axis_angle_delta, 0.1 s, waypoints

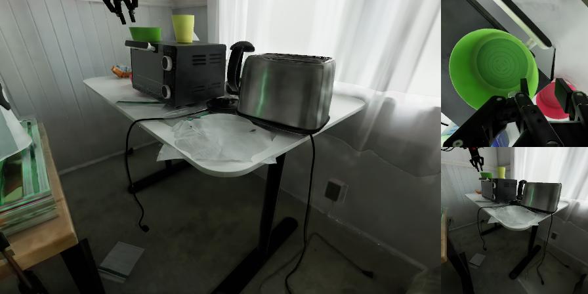R 448 298 278, 13 -13 -98, -68 70 -19, 36. Camera 117 -649 251, 56 67 -48, 77 -64 1

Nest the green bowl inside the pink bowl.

position: 0.3 -0.4 -1.4; rotation: -0.85 0.04 0.52 0.3; gripper: 3.6
